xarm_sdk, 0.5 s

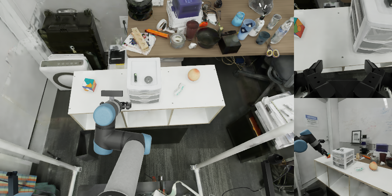R 569 63 430, 55 -3 -83, -4 -100 1, 85. Camera 158 -86 1303, 45 0 -89, -1 -100 0
arm.set_servo_cartesian([568.6, 62.8, 429.9, 179.6, -33.6, -2.0])
arm.set_gripper_position(846)

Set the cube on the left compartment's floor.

arm.set_servo_cartesian([568.9, 70.2, 427.9, 179.6, -33.8, -2.4])
arm.set_gripper_position(848)
